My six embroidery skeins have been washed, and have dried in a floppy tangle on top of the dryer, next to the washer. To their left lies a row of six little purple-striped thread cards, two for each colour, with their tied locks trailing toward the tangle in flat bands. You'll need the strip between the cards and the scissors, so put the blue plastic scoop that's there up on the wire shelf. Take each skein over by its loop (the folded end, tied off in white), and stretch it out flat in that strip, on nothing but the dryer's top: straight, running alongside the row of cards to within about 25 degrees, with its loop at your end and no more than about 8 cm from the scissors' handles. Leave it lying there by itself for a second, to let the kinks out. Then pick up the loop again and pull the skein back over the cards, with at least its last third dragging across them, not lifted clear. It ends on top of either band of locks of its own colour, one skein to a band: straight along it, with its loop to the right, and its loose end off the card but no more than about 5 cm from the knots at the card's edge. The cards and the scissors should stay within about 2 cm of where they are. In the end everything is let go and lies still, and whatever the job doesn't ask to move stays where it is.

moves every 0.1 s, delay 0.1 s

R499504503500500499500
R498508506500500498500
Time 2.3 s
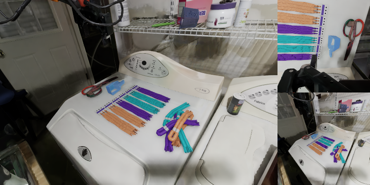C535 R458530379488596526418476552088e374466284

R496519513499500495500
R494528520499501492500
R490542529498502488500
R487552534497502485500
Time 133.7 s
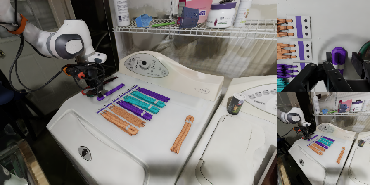C535 R436601398500600499425501566042e386469314

R507524512
R506523512
R504520510
R502514509503500501500
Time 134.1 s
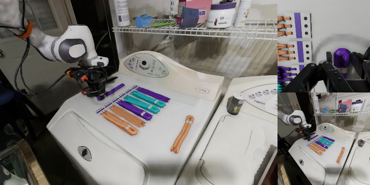C535 R437606399501600497425502566042e386470319

R501508508503500501500
R501504507504500501500
R501502507504500501500
R500501506504500501500
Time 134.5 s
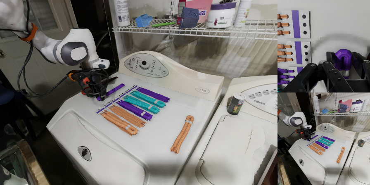C535 R438609400501600496424503565042e386472323

R500501506504500501500
R500501506504501501500
R500502505503501501500
R499502502502500500460
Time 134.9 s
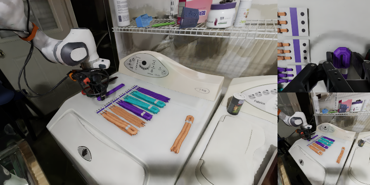C535 R438609401500600499424501565042e387472323

R499502500501500500460
R499501499500500500462
R498501499500500500469
R505494505500497500469
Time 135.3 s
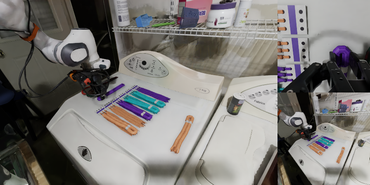C535 R438609402500600500424500566030e387472323

R511488511500493500469
R524474524500487500490
R534463534499482501490
R544458539498475501490
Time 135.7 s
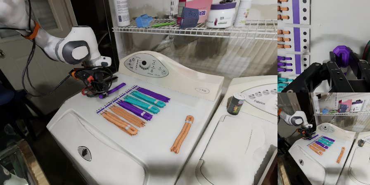C535 R441606405501600502419500559030e387472324

R550458541498469501490
R555467537497460500490
R558476533496452500490
R558488526496447500490
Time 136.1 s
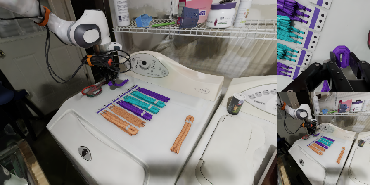C535 R455593415501600503404500529030e390475328

R558496521496444500490
R558503515496443500490
R558505511497442500490
R560507503497446500490
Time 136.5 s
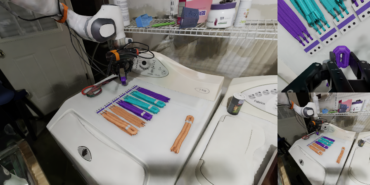C535 R472592420501600502404501472030e398481336

R562507496497451501490
R560509485497464501490
R557510476498475501490
R553512470498485501490
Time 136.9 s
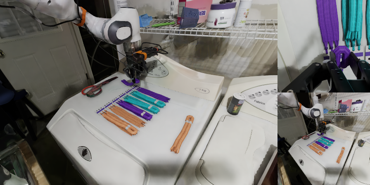C535 R490596417501600501427502432030e407488339

R550512466499491501490
R548512465499495501490
R548512465
R547512466
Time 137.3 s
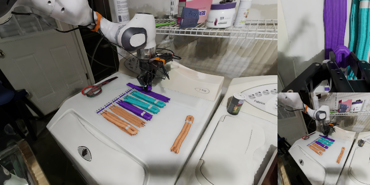C535 R506601404500600500434500425030e415492338

R546512468
R542510473
R539508477
R531504485
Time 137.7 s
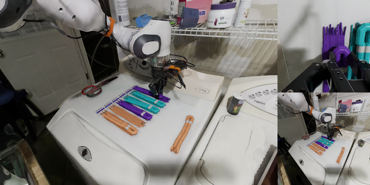C535 R518606392500600500434500425030e422496337

R524501491
R514498498
R509498501
R505497503
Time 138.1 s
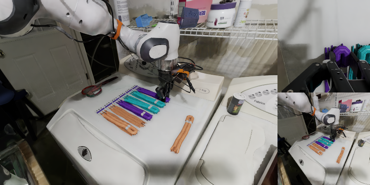C535 R524608388500600501434501425030e425498336

R504497503
R504497503
R504497503
R503497502
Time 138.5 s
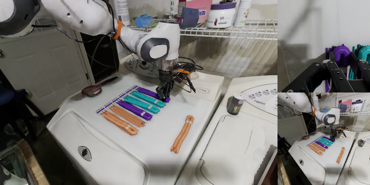C535 R525608388500600501434501425030e425499336

R501497501
R500497499
R500498498
R500499498
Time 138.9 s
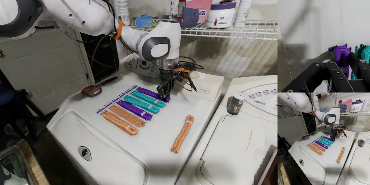C535 R526607389500600501435500424030e426500336

R500499498
hold
hold
hold
R499500499499501500514
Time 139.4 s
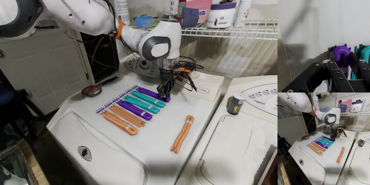C535 R526607389500600500435500424030e426500336

R499500499499501500513
R500495499499501500513
R500490499499501500506
R501481498500508499500
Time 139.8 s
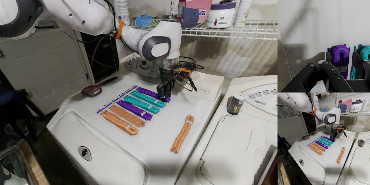C535 R526607389499600500434500425043e426499336

R501473496500514499500
R501466492499527499500
R500461489500537500500
R501464486500550500500
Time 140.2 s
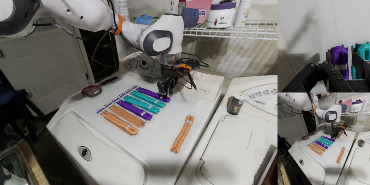C535 R528601387500600499423500437043e425498336

R501470484501560500500
R502480484502568500500
R502489483502573500500
R502496483502575500500
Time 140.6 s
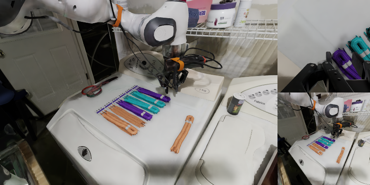C535 R530592381501600498400501492043e423496335

R503500483502576500500
R503504482502577499500
R504506481502577499500
R504507481502577499505
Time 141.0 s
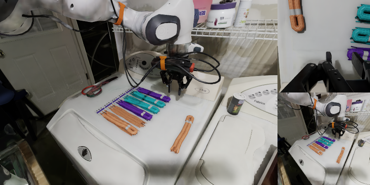C535 R533591376501600498423502564043e422496336

R504507481502577499505
R505507480502577499505
R505507480502577499500
R505507480502577499500
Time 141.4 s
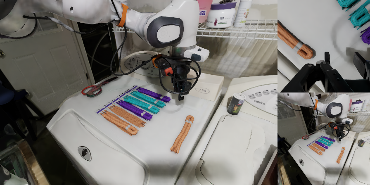C535 R536591370502600498491502600048e422497338

R505507479502577500500
R504507479502577500500
R505507479502577499500
R506506479502577499500
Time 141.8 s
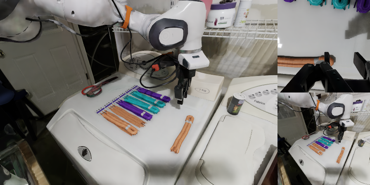C535 R538592364502600498564500577049e422499340

R506506480502577499500
R506506480502575499500
R506506480502572499500
R506506483502563499500
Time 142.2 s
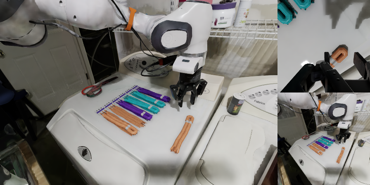C535 R541593357502600498599498511049e423501342

R505505486502554499500
R504504491502540499500
R503503494502529499500
R502502497502518500500
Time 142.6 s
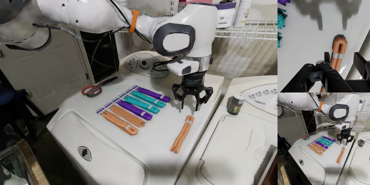C535 R542594353503600497592496461049e423503343

R501501499502511500500
R500501499501506500500
R500501500501504500500
R500501500501503500500
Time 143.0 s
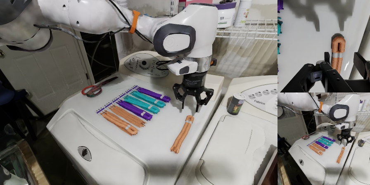C535 R543594353503600497588496452049e423504344

R500501500502503500500
hold
hold
hold
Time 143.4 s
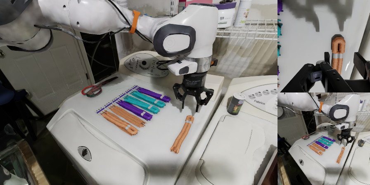C535 R543595353503600498586496450049e423504344

hold
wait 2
R500510499
R502519499501501501500
R503527499
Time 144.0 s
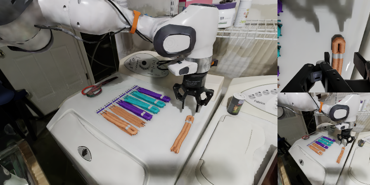C535 R543595353503600498586497449049e424505344

R506532499501502501500
R507532499
R509530501
R509523502
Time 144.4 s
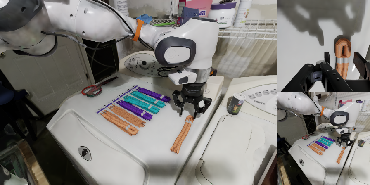C535 R542604352500600499585500447049e425508345

R509517503
R509510504
R509505504502499498500
R508502503502499498500
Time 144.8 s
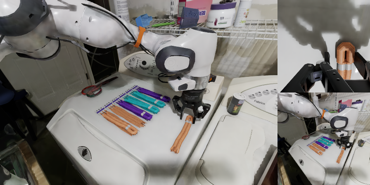C535 R542609352499600498585500447049e427511346

R509501503502499498500
R509500503501499498500
R508500504501498498500
R507500503501498498490
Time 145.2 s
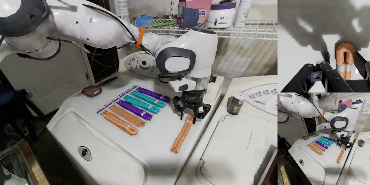C535 R543610352500600499584500446049e427511345

R504500501501499498490
R502500500500499499460
R500500499500499500462
R499500499500499500464
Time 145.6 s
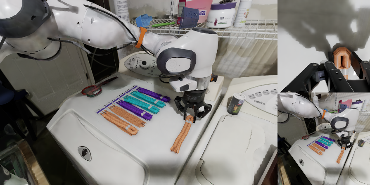C535 R544610353502600500585499447034e428511345

R498500499500499500469
R498500499500499500469
R498500499500500500469
R498500499
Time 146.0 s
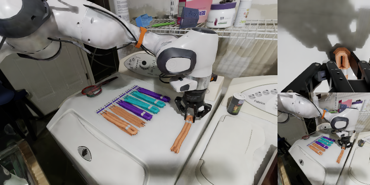C535 R545610353502600500585498448031e428511345

R498500499
R498500499
R498500499
R498500499
R498501499
R497496497
R496491496
R494479492
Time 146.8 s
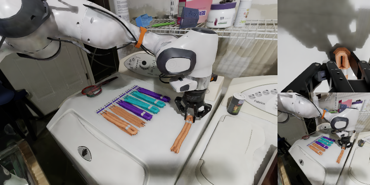C535 R545610353502600500585498447031e427511345

R492466490
R489448485500499501490
R484434481
R479423479500499503490
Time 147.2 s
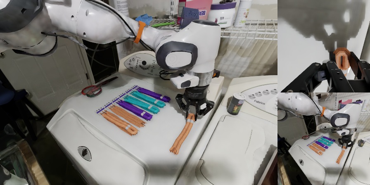C535 R545602349503600500585497447031e426506343

R476418478501500504490
R474419478501500504490
R475422479501500504490
R477434482501500503490
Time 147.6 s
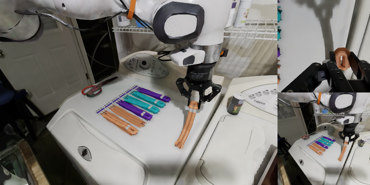C535 R541579342502600501585498448031e421496338

R479444485
R483459490
R485470493499500503490
R488482496498500503490
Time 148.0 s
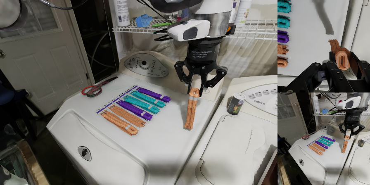C535 R538564338502600503585500448031e417488332

R491489498498501502490
R493493499497501502490
R493493499497501502490
R494493499497501502490
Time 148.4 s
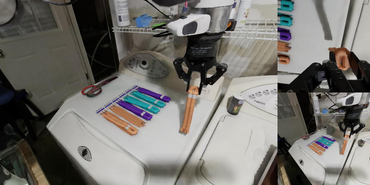C535 R537562337501600503586501448031e416487331

R494493499498501502490
R496493499
R498495500
R500496500
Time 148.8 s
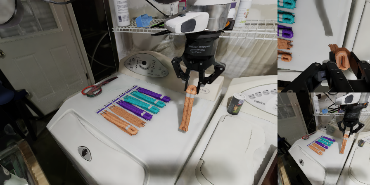C535 R535561337499600502586502448031e415487331

R502498501
R502499500
R503500500
R502501499
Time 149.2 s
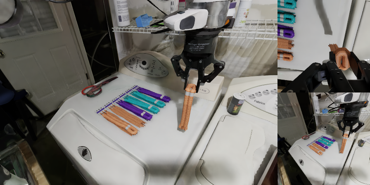C535 R534560337499600502585502448031e415487332

R502502499
R502502499
R502501499
R502501499
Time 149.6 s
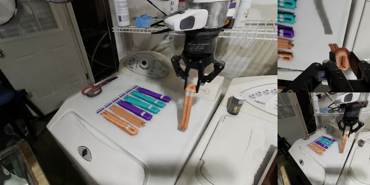C535 R535560337499600501585501447031e415487332

hold
hold
hold
hold
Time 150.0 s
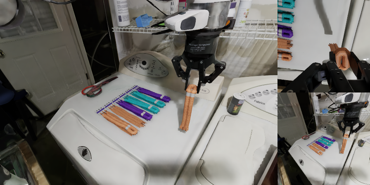C535 R535560337499600501585501447031e415487332

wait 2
R496500506500496500490
R493500511500491500490
R485500524500480500490
R476500535500471499490
R464499552501458499490
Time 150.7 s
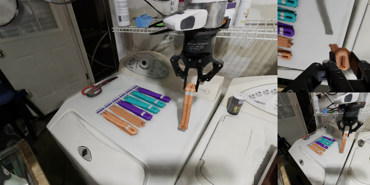C535 R534560340499600500590501456031e414487333

R455499563502448499490
R448500571504440499490
R444501573504436500490
R442502573504434500490
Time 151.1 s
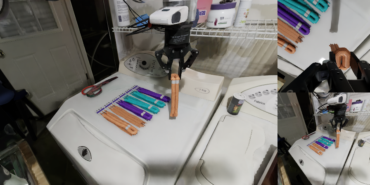C535 R524560359499600497600501504031e407484334

R442502573504434500490
R443502572504433500490
R444502572504433500490
R445503571504433500490
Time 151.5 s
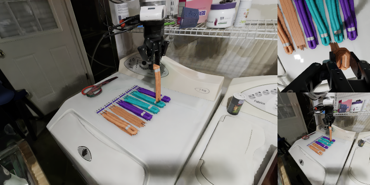C535 R508559382499600498577502564031e401480332

R446503570503433500490
R447502570503433499490
R449501570502433499490
R451499571502433498490
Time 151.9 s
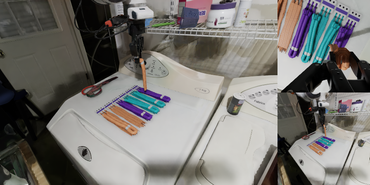C535 R492560405498600499521501598031e397479334

R453499572501433498490
R458506567501438497490
R462514561500442497490
R468527544499453497490
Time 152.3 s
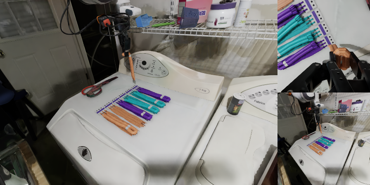C535 R476559426498600502458498591031e395481337

R473537531499462497490
R477547509499474497490
R477554492500483498490
R471556473500490498490
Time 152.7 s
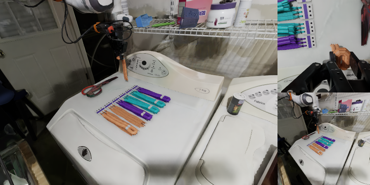C535 R467569435499600500430499571031e394484342

R464555461501493498490
R455552451502495499490
R448548446503495500490
R445545443503496500490
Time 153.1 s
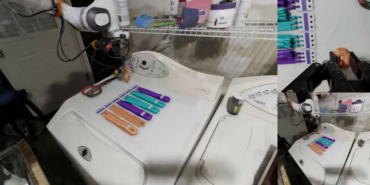C535 R461586427500600498427502568031e391481339

R445543442503497500490
R446540445503498500490
R448537448503498500490
R454529456503498499490
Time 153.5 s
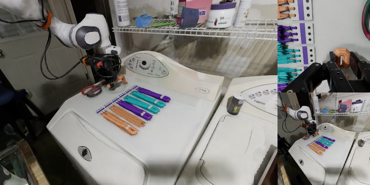C535 R450600413499600497426501567031e388476331

R460522462503499499490
R468513472504499499490
R474507479504499499490
R481503486504498499490
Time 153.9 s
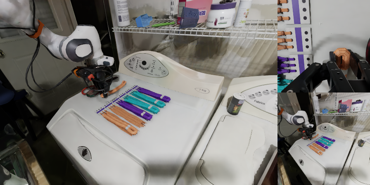C535 R442607404500600497426501567031e387473326

R485500491503498499490
R487500494503499499490
R489500495
R489500496502499499514
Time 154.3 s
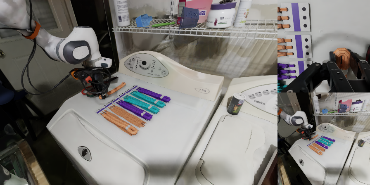C535 R440608402499600498426501567031e387472323

R489501496502498499511
R490493496502499500511
R493485496501499500505
R496478497
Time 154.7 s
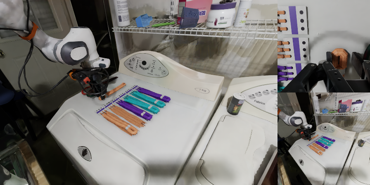C535 R438607401500600500425500566042e387471321

R498474497
R498480495
R498488494
R499495494
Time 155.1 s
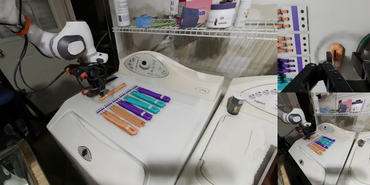C535 R438601402501600502424500566042e387470316

R500500494
R500501494
R501501494
R501500496
